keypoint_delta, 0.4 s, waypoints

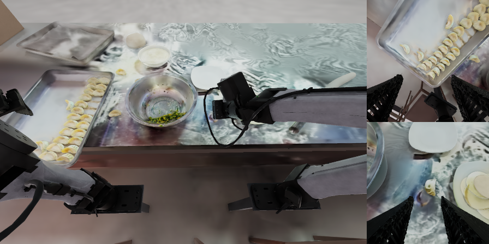R 154 473 372, -10 77 63, 99 2 14, 55. L -475 350 230, -15 97 20, 80 0 60, 94. Camera 541, 1 84 54, 100 -1 0

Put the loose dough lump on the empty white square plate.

R501508503510501504502499500 L494505498503502497505502495
